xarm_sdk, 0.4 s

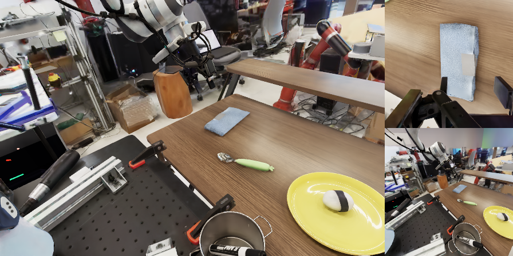R 589 237 121, 9 -43 -90, -19 88 -44, 61. Camera 185 -333 419, 42 73 -54, 81 -57 -15
arm.set_servo_cartesian([589.5, 237.3, 121.1, -153.7, -0.3, -167.8])
arm.set_gripper_position(595)

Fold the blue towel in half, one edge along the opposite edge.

finish()
